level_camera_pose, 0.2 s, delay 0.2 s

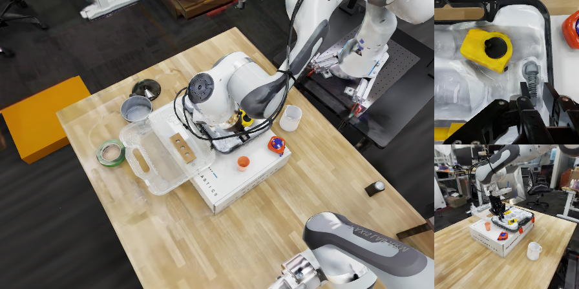R 80 841 480, 34 92 20, 54 -1 -84, 23. Camera 1027, 0 89 46, 100 0 0
R520710370534592520554499416023

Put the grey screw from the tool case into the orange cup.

R520714369532593519551500414023
